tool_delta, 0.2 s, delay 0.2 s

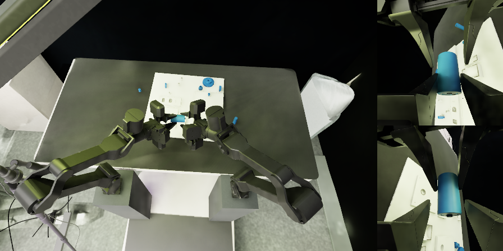R -13 738 421, -72 41 56, 2 -79 61, 46. L -50 735 421, 77 32 55, -3 88 -47, 25. Camera 887, 1 88 47, 100 -1 0

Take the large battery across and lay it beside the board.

R482504482502495510489 L493500489500498497475
